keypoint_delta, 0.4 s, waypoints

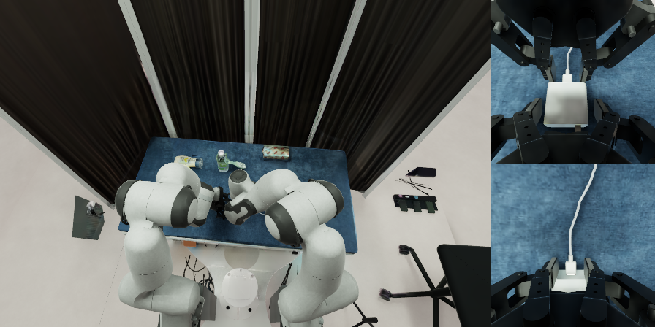R -34 1219 500, 0 100 0, 2 0 -100, 32. L -82 1228 497, 66 75 1, 2 0 -100, 63. Camera 1250, -1 85 53, 100 1 0

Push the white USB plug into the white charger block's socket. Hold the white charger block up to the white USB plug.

R510471500499499548502499453 L487471502501498477501498521
